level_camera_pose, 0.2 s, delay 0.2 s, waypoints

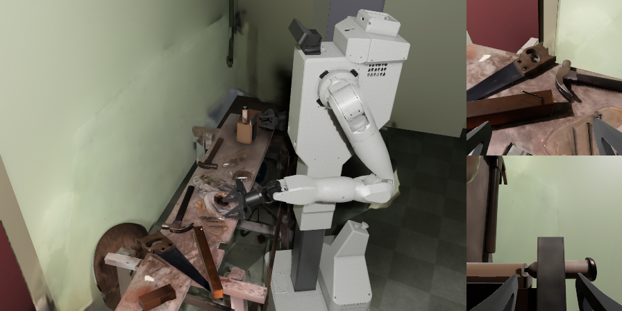R 152 1186 2068, -95 -1 -31, 1 -100 1, 52. L -28 1170 1335, -93 36 -9, -9 0 100, 89. Camera 1328, 0 56 83, 100 0 0
R538796767405499469501400501052 L493792584407536491491500600089

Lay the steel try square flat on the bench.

R528795764405497469503400501012
